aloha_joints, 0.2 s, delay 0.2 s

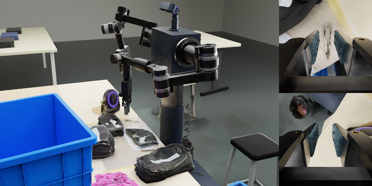R joints 14 52 -103 113 106 -52, 224 -219 237, -23 -9 -97, 83 50 -24, 23. L joints 8 104 -61 98 -88 139, 294 -37 69, 0 1 -100, -56 -83 -1, 25. Camera 851 1742 872, -32 -88 -34, -94 34 0
[0.136, 1.823, -1.064, 1.707, -1.543, 2.417, 0.29, 0.251, 0.907, -1.805, 1.979, 1.848, -0.915, 0.28]

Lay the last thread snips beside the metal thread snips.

[0.209, 1.820, -1.049, 1.766, -1.515, 2.441, 0.31, 0.251, 0.907, -1.805, 1.979, 1.848, -0.915, 0.31]
